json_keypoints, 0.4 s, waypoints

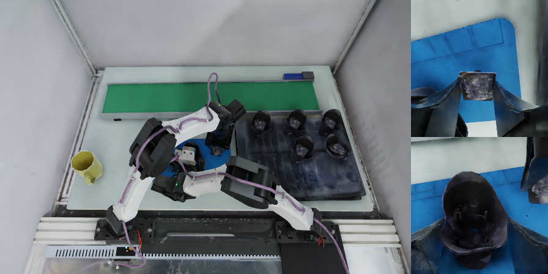R 266 87 27, 96 -17 -23, -17 -99 2, 76. L 309 -12 38, 24 -1 -97, -22 -97 -5, 39. Camera -173 9 950, 50 2 -86, 1 -100 -2
{"right": {"points": [151.5, 107.7, 54.2, 274.6, 134.3, 25.4, 258.3, 40.1, 27.8]}, "left": {"points": [279.9, -11.4, 154.2, 301.9, -40.7, 36.3, 315.1, 16.5, 39.2]}}

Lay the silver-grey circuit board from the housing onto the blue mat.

{"right": {"points": [151.4, 107.8, 54.5, 273.3, 127.6, 25.9, 259.4, 47.0, 27.8]}, "left": {"points": [278.7, -12.5, 148.7, 303.0, -35.1, 30.9, 313.2, 11.6, 33.8]}}
